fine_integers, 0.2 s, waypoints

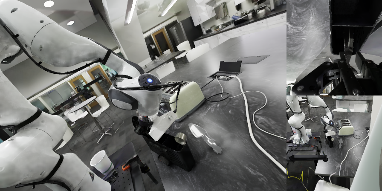R 320 113 137, -25 61 -75, -93 -37 1, 25. Camera 326 -429 473, 13 94 -30, 84 -27 -48
31977,11331,13679,-21674,14678,8317,2496

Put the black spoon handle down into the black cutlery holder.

32715,10702,13026,-21749,14844,8072,4440
